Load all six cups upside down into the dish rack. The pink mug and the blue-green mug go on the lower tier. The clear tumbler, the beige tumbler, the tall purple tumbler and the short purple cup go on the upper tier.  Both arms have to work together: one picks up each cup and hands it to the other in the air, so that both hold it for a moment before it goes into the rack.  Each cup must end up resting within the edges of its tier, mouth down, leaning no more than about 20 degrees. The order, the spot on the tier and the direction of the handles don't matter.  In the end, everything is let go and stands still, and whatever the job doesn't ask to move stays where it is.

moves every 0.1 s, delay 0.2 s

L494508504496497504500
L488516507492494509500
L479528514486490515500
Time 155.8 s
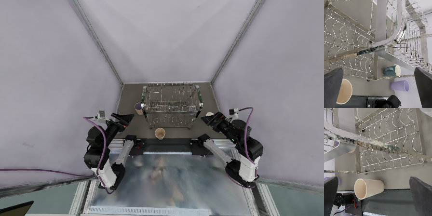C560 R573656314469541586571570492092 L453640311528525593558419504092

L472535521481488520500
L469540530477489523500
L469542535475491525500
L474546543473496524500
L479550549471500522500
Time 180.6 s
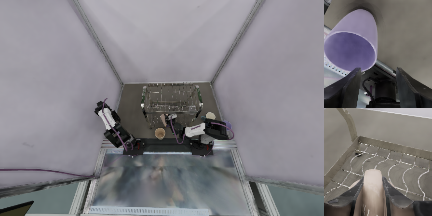C560 R508699348461497592592506539018 L399710327486599506576507565046

R504511497501500493490 L502483500501499500500
R504504496504500495490 L505470498500499498500
R505498495507501496490 L513448504506498498500
R507493495508501497490 L522437509510497498500
R510490490509502497490 L538435518519497497500
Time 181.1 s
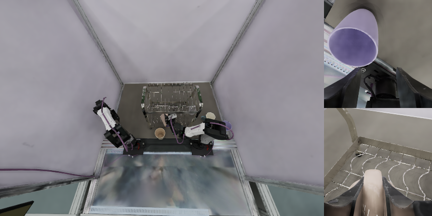C560 R507698348461495592592505539018 L398701328484598509576506565046

R514488487508502498490 L550436525526496497500
R516484483508502499490 L558444528532496495500
R519481482507502500490 L558449531535496494500
R521473482507502501490 L553454532537496492500
R523466482506500502490 L548454536538496491500
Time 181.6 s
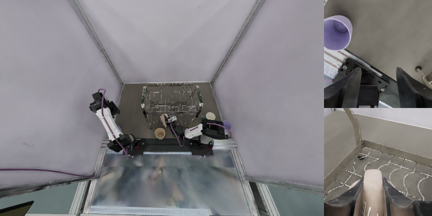C560 R507697343457490590590499543018 L413676336482590541577487563046

R526458481507499504490 L541451539541496490500
R528453480507497506490 L538450540541497489500
R535458474508494506490 L534450539541498488500
R540466470509491504490 L532450538540498487500
R539469463509486504490 L528448537540498486500
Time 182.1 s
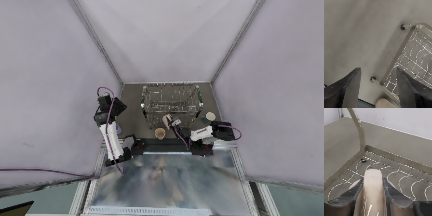C560 R513687334451484586587497549018 L432659342491563577577455546046

R534468458508483506490 L526443535541498485500
R517462451506478508490 L523440532541498483500
R504460447504474508490 L522437528542499482500
R488458448502473507490 L520435522542500481540
R478453448500471508490 L519432516543500480540
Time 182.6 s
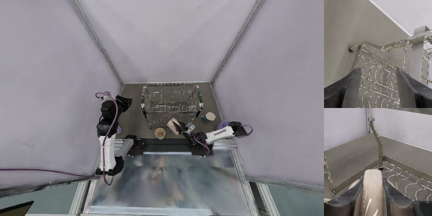C560 R523674316433472568571503571018 L445643348504525597570430515046

R470438453498471511490 L518431508542501480536
R467430454496470515490 L517431502542502479509
R466425463496471515490 L513434494540503478505
R467423469496472515490 L510437488539503477500
R472418482495475515490 L508442481537504477500
